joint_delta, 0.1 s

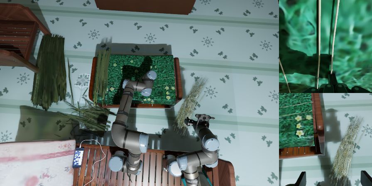R joints -73 -53 -111 -77 80 16, 373 -310 439, 50 -2 -86, -3 -100 0, 88. L joints -97 -120 -74 -84 117 75, 656 147 198, -6 47 -88, -99 -10 1, 1. Camera 232 66 1497, 27 2 -96, 8 -100 0

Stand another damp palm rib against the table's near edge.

L500508521473500500499
